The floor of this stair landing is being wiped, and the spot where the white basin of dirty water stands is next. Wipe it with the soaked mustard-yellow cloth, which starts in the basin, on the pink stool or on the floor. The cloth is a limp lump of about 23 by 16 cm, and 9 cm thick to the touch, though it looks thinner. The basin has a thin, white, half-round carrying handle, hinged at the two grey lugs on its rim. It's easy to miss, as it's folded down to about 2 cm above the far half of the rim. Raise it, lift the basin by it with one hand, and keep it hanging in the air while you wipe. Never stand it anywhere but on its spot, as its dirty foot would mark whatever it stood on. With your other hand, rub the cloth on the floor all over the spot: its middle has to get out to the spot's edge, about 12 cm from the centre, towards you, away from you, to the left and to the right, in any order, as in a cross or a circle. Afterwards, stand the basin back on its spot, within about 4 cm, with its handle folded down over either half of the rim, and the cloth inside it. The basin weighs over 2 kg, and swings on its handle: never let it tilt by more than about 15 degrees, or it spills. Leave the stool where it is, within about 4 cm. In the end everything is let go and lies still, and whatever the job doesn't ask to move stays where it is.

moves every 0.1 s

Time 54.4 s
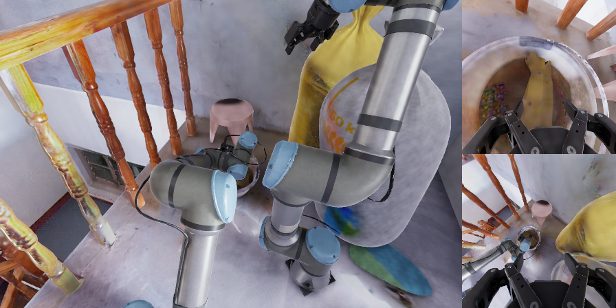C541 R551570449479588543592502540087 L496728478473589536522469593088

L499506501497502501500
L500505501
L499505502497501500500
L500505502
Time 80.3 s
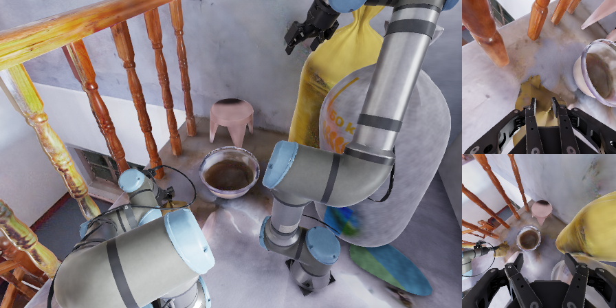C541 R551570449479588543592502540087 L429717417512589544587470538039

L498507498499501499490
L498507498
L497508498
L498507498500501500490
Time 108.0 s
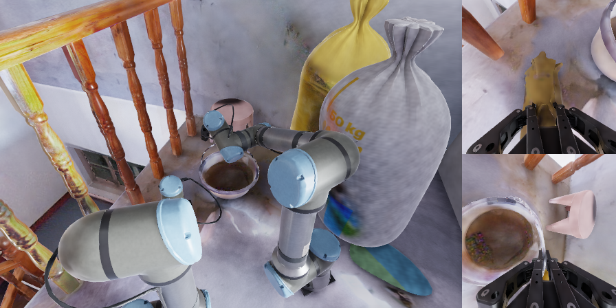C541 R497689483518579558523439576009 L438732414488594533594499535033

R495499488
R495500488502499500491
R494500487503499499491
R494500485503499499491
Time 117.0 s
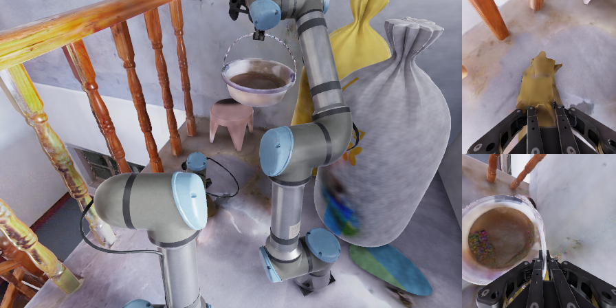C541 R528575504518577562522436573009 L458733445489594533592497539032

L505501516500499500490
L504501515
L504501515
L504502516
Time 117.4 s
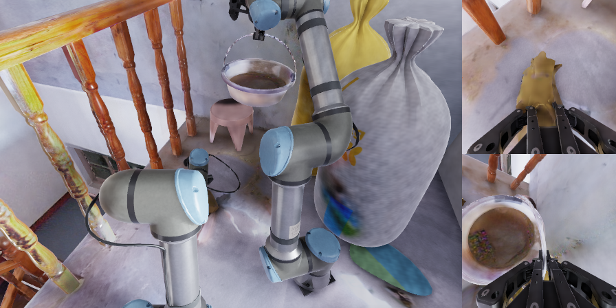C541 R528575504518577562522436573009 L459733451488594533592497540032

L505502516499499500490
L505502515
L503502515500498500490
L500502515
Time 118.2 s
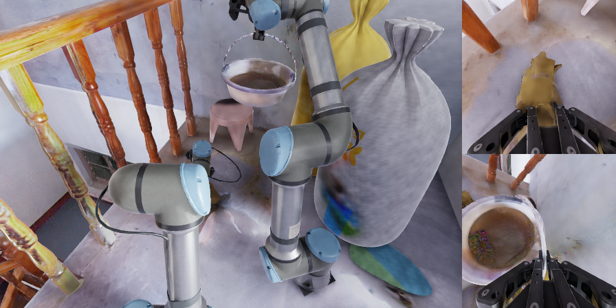C541 R528575504518577562522436573009 L460733463488594532590497543031

L498502516
L499502516500498500490
L499502516500498500490
L498502515
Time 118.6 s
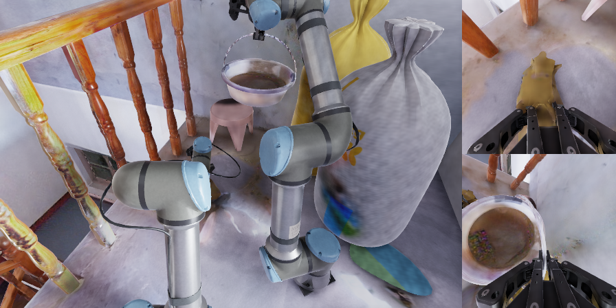C541 R528575504518577562522436573009 L459733469487594532589497545031

L498502516500498500490
L498501516500498500490
L497501516500497500490
L497502515
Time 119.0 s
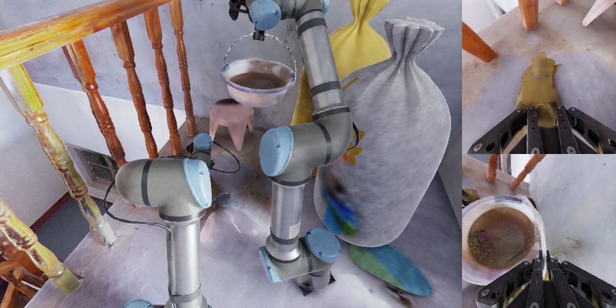C541 R528575504518577562522436573009 L459733475486594532588497547031

L497503516499498500490
L498503516499498500490
L500503516499497500490
L502503515
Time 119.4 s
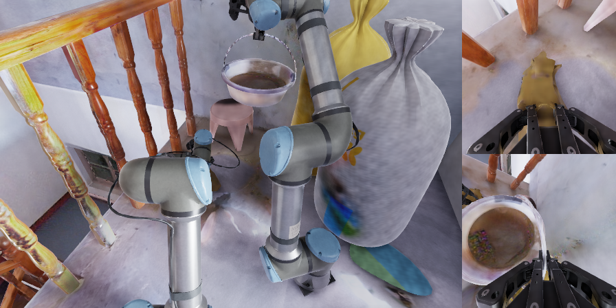C541 R528575504518577562522436573009 L458733481485594531587497550031

L504502515500497500490
L505502515
L505502515500497500490
L504502515
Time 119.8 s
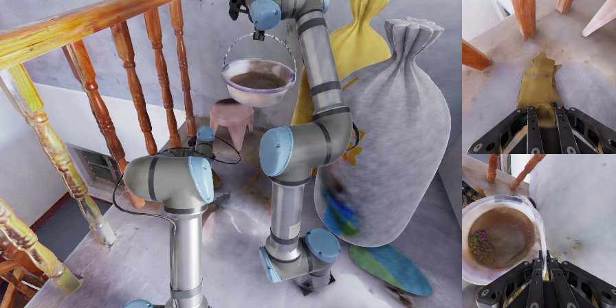C541 R528575504518577562522436573009 L459733486484594531585497552031

L504502515499497500490
L504502514
L506503514500498500490
L508503513500498500490
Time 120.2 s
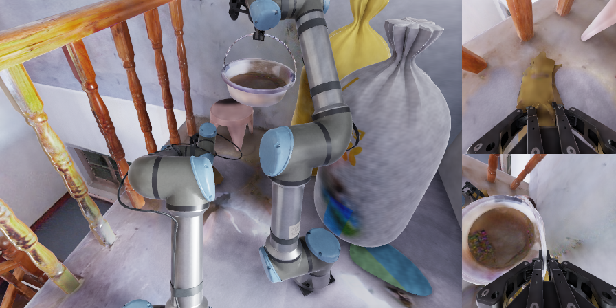C541 R528575504518577562522436573009 L461733492483594531584497555031

L510502513
L510502513499497500490
L510502513
L510503514500497500490
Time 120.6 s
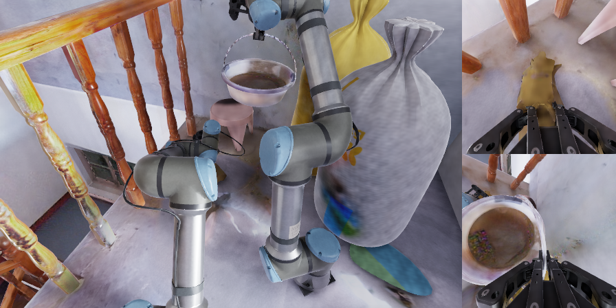C541 R528575504518577562522436573009 L464733497482594530582497557031

L510503513
L509503512500498500490
L510502511499498500490
L512502510
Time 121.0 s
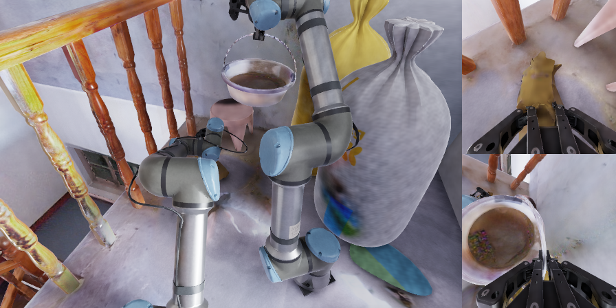C541 R528575504518577562522436573009 L467733501482594529580497559031

L514502510500498500490
L514503509500498500490
L514503510
L514503510499498500490
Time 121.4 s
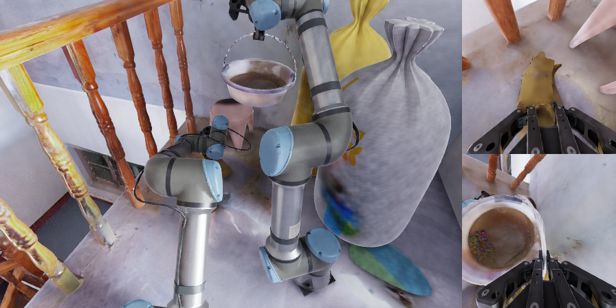C541 R528575504518577562522436573009 L472733505481594529579497561031

L514503510
L513503509500498500490
L514503506
L516502504
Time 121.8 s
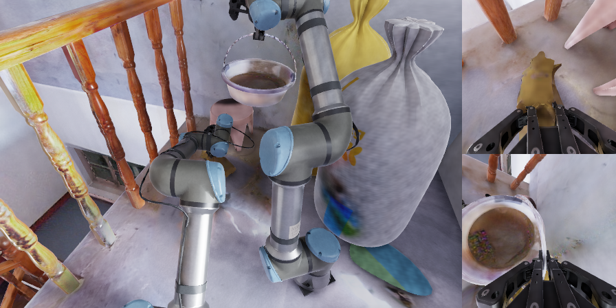C541 R528575504518577562522436573009 L477733508480594529578497563031

L517502503499499500490
L517503503
L516504503
L517504503
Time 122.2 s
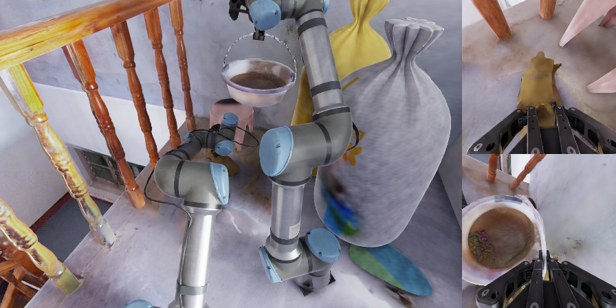C541 R528575504518577562522436573009 L482733510480594528577497564031

L517504504
L516504503500499500490
L516503499500500500490
L516503496
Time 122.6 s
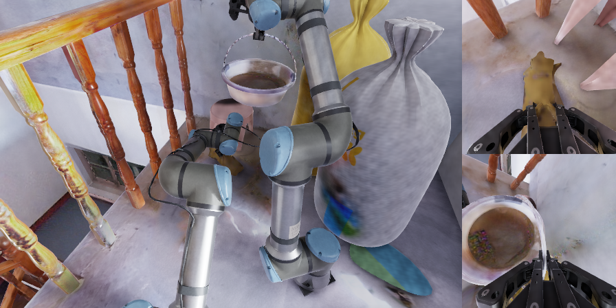C541 R528575504518577562522436573009 L488733511480594529577497564031

L517503495499502500490
L517503495499502500490
L518503495499503500490
L518504495
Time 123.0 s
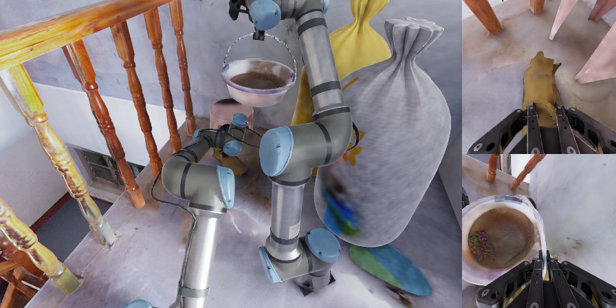C541 R528575504518577562522436573009 L494733509481594529578497562031

L518504495500503500490
L516504495
L516504494500504500490
L517503492499505500490
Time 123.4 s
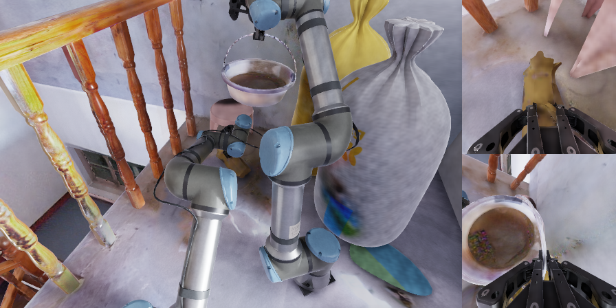C541 R528575504518577562522436573009 L498733508481594530580497560031

L519503491499507500490
L519503492499507500490
L518503492499507500490
L518503492499506500490
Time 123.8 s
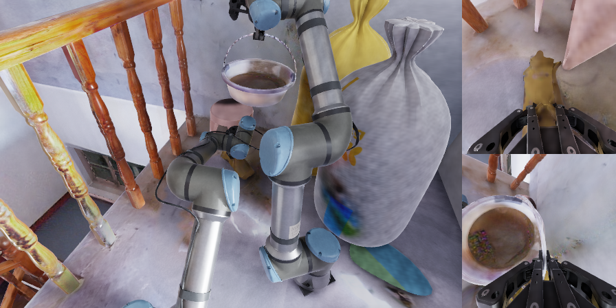C541 R528575504518577562522436573009 L505733506484594531585497553031

L518503491499506499490
L516502493499505499490
L515502492499506500490
L515502492499506500490
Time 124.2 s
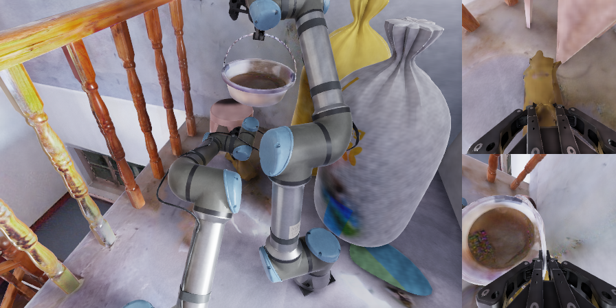C541 R528575504518577562522436573009 L510733504486594532588497547031

L517502491500506500490
L517502491500506500490
L517502490500506500490
L517502490499507500490
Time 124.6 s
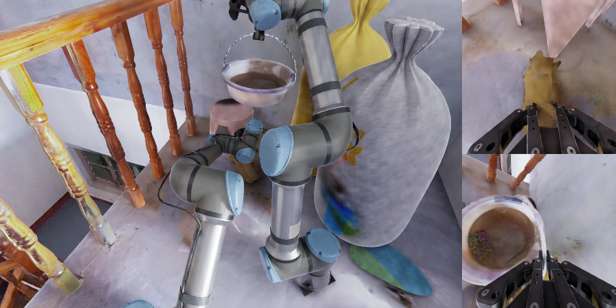C541 R528575504518577562522436573009 L515733501488594533591497540031

L517502490499507500490
L514502493499505500490
L511502490500504500490
L510502487500503500490
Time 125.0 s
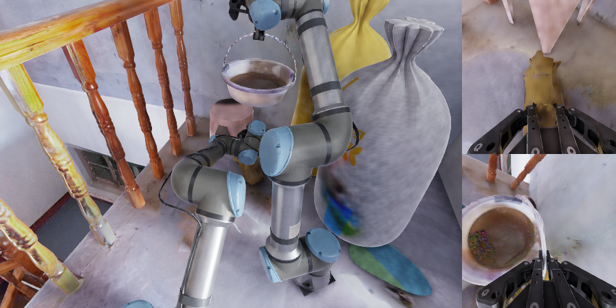C541 R528575504518577562522436573009 L519733498490594534594497535031

L511501484500504500490
L511501485499504500490
L511501485499504500490
L510501485499504500490
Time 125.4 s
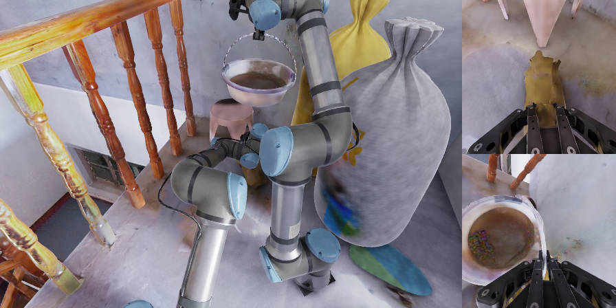C541 R528575504518577562522436573009 L522734494492594534595497531031

L511501485500504500490
L509501486500503500490
L507501485
L504501484
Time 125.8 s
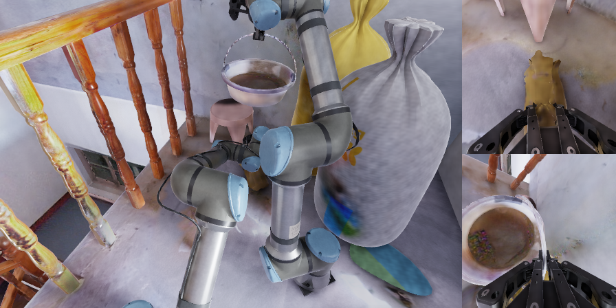C541 R528575504518577562522436573009 L525734488493594534596497527031

L504500482500501500490
L504500483
L503501483
L503501484
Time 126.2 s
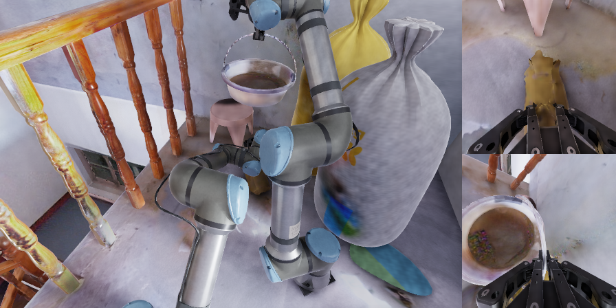C541 R528575504518577562522436573009 L526734483493594534596497527031

L502501483500501500490
L503501484
L500501484
L499501483
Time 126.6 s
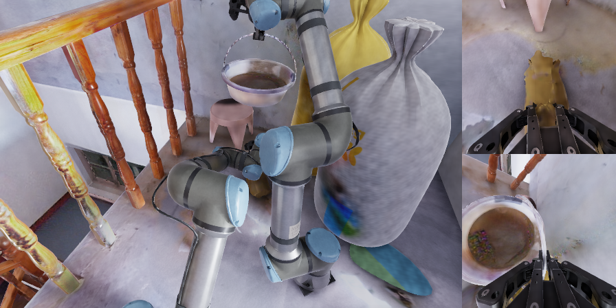C541 R528575504518577562522436573009 L527734477494594534597497526031

L497501482
L497501483
L496501483
L496501483
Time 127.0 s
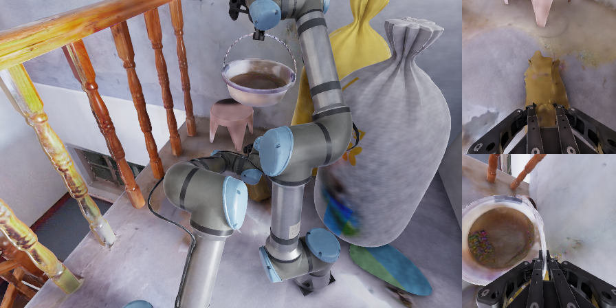C541 R528575504518577562522436573009 L525734471494594534597497526031

L497501483
L497501484
L495501485
L493501485
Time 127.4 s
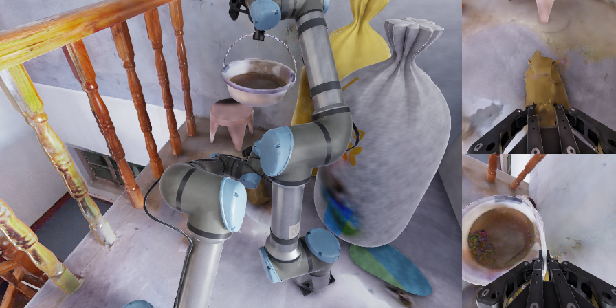C541 R528575504518577562522436573009 L524734466494594535597497526031

L491500485
L490500485
L490500486
L491500486
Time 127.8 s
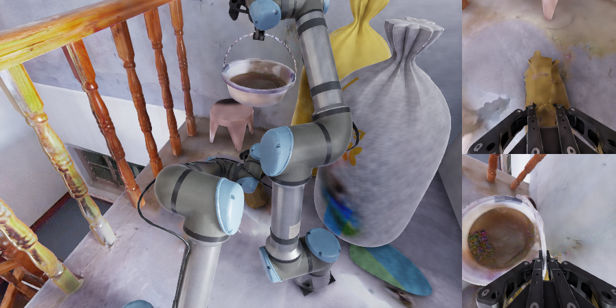C541 R528575504518577562522436573009 L520734461494594534597497526031

L491500486
L492501487
L490502489
L489502489
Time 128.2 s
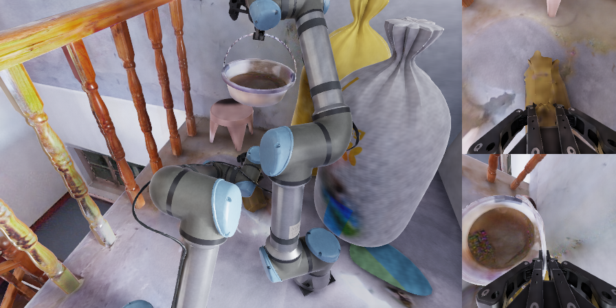C541 R528575504518577562522436573009 L517734456494594535597497526031

L486501489
L487501488
L486501488
L487501488
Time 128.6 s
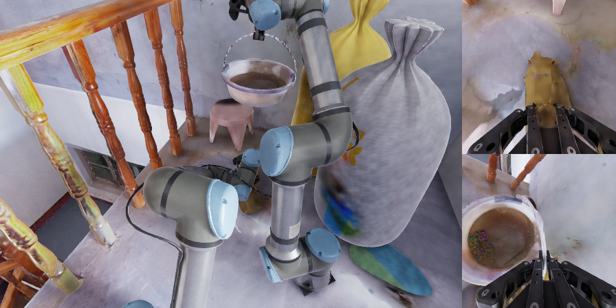C541 R528575504518577562522436573009 L512734452494594535597497526031

L487501489
L488501490
L487501491
L485501492
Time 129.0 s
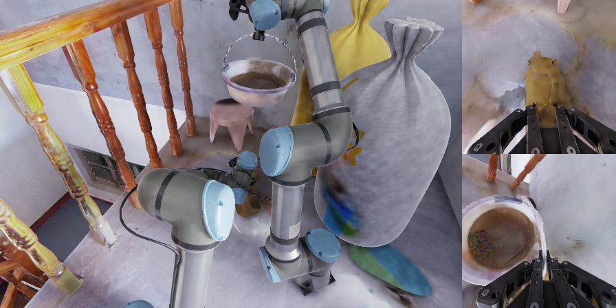C541 R528575504518577562522436573009 L509734449494594535597497526031

L484501493
L484501493
L485501492
L484502492
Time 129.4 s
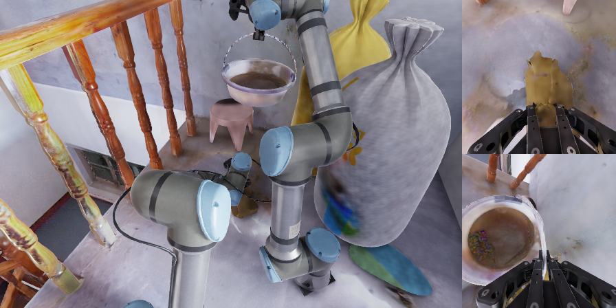C541 R528575504518577562522436573009 L502734447494593535597497526031

L484502491
L485502492
L486502494
L485501497
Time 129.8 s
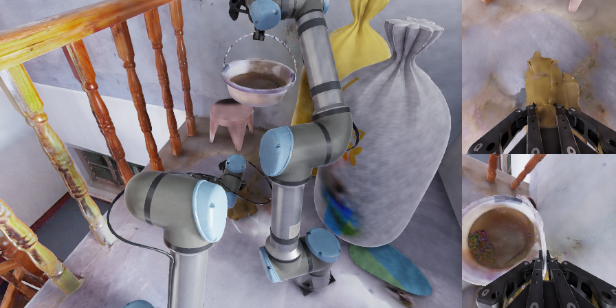C541 R528575504518577562522436573009 L497734445494594534597497526031

L484500499
L483501499
L484501499
L483502499
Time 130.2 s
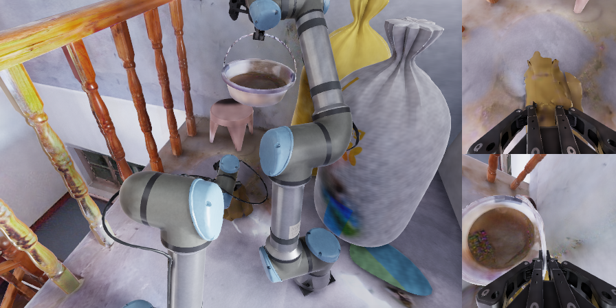C541 R528575504518577562522436573009 L491735445494594534597497526031

L483502499
L484501499
L484501500
L484501503
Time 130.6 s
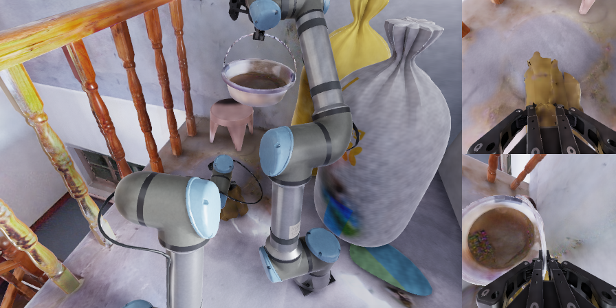C541 R528575504518577562522436573009 L485735445494594535597497526031

L484501505
L484501505
L484501505
L484501505
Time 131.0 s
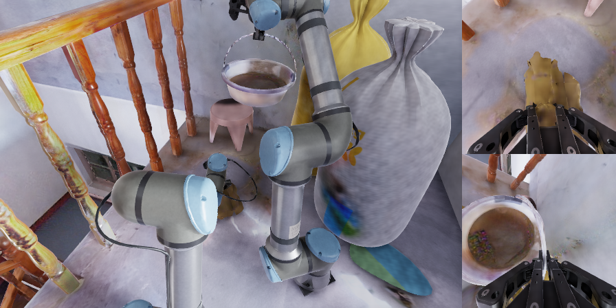C541 R528575504518577562522436573009 L480735447494594535597497526031

L484500505
L486500504
L488500507
L490501510
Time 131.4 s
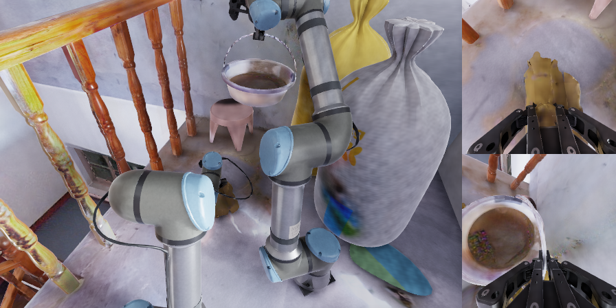C541 R528575504518577562522436573009 L475734449494594534597497526031

L491501514
L491502514
L491502514
L491502514
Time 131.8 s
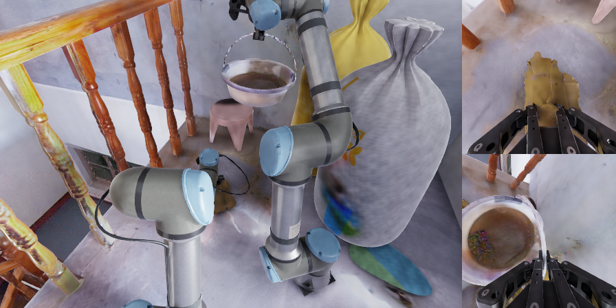C541 R528575504518577562522436573009 L472735454494594535597497526031

L491502514
L492502511
L496502512
L499502514
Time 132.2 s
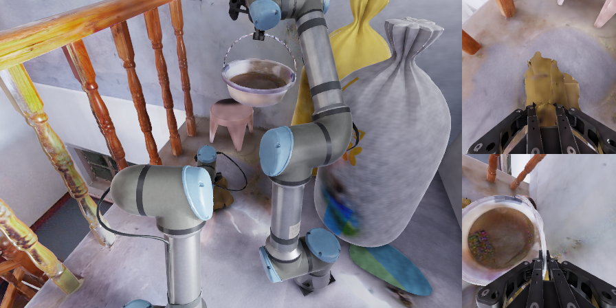C541 R528575504518577562522436573009 L470735459494594535597497526031

L501502516
L501502515
L501502515
L501501516
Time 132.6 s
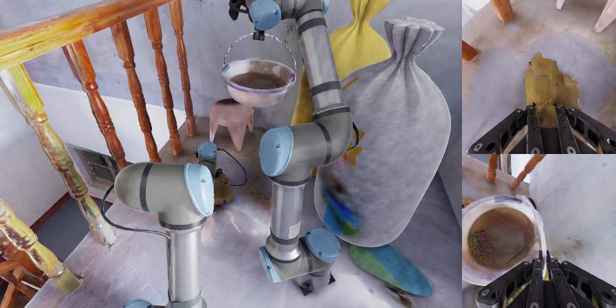C541 R528575504518577562522436573009 L470734465494594535597497526031

L501501516
L501502514
L504502513
L507502512
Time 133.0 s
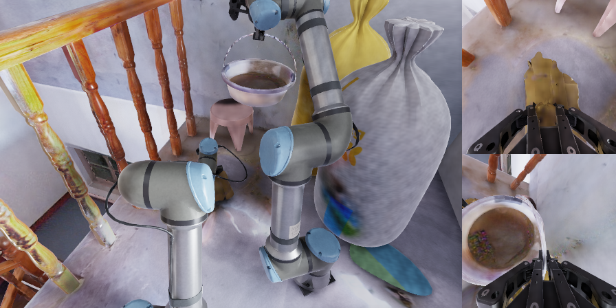C541 R528575504518577562522436573009 L471734470494594535597497526031

L510502513
L510502512
L510502512
L509502512
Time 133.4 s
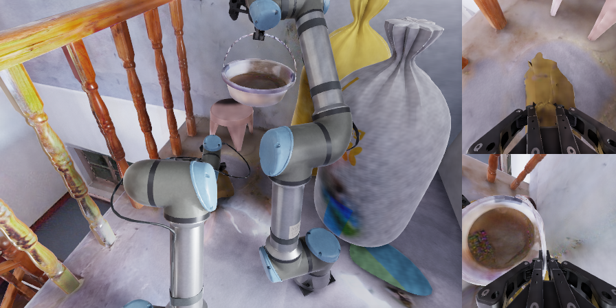C541 R528575504518577562522436573009 L475734475494594535597497526031

L509503513
L508502511
L511502508
L514502505
